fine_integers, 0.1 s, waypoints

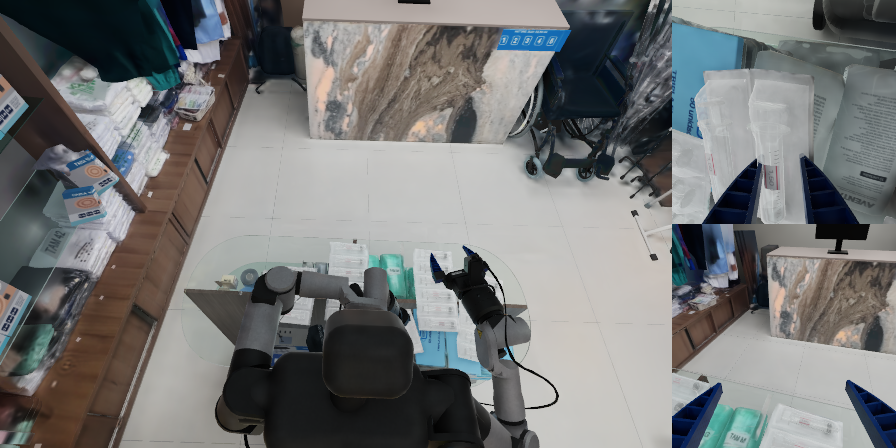R 437 -315 235, 93 26 -24, 27 -96 1, 102. L 252 -170 28, -12 -33 -94, -18 94 -30, 28. Camera -83 31 1227, 53 0 -85, 3 -100 1
43733,-31537,23491,-23350,-3271,-18221,10220,25238,-16965,2823,2444,-29405,4793,2814

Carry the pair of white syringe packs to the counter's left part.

43733,-31537,23491,-23350,-3271,-18221,10220,25285,-15602,8202,2389,-29417,4985,1936
